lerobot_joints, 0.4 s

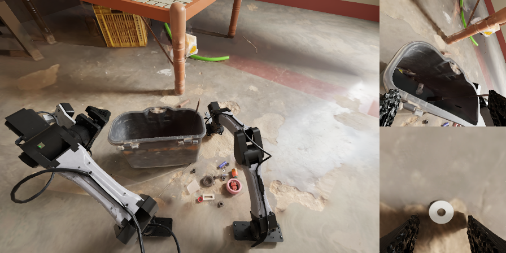R joints 18 143 120 -52 0 -2, 516 -60 14, 24 9 -97, 34 -94 0, 53. L joints 58 74 106 -84 52 -10, 236 361 427, 87 -9 -49, 34 -62 71, 94. Camera -101 56 850, 62 2 -78, 4 -100 1
{"right_j1.pos": 17.7, "right_j2.pos": 143.0, "right_j3.pos": 120.0, "right_j4.pos": -51.6, "right_j5.pos": -0.5, "right_j6.pos": -2.0, "right_grip.pos": 56, "left_j1.pos": 58.3, "left_j2.pos": 74.4, "left_j3.pos": 106.5, "left_j4.pos": -83.5, "left_j5.pos": 52.3, "left_j6.pos": -9.5, "left_grip.pos": 100}

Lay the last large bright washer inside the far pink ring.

{"right_j1.pos": 18.7, "right_j2.pos": 141.5, "right_j3.pos": 119.3, "right_j4.pos": -48.5, "right_j5.pos": -0.1, "right_j6.pos": -0.5, "right_grip.pos": 56, "left_j1.pos": 58.3, "left_j2.pos": 74.4, "left_j3.pos": 106.5, "left_j4.pos": -83.5, "left_j5.pos": 52.3, "left_j6.pos": -9.5, "left_grip.pos": 100}
